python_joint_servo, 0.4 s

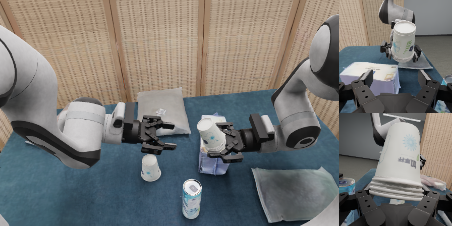R joints -15 24 -2 -136 75 84 145, 420 -112 181, -1 100 0, 99 1 15, 69. L joints 40 16 -44 -140 -79 113 105, 441 1 203, -1 -97 -25, -100 1 -1, 78. Camera -90 30 771, 75 -3 -66, -7 -100 -3
right.servo_j([-0.254, 0.418, -0.031, -2.380, 1.302, 1.462, 2.531])
right.gripper.move(0.069)
left.servo_j([0.703, 0.272, -0.771, -2.443, -1.386, 1.974, 1.825])
left.gripper.move(0.078)

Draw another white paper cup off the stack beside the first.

left.servo_j([0.676, 0.047, -0.900, -2.516, -1.637, 1.896, 1.743])
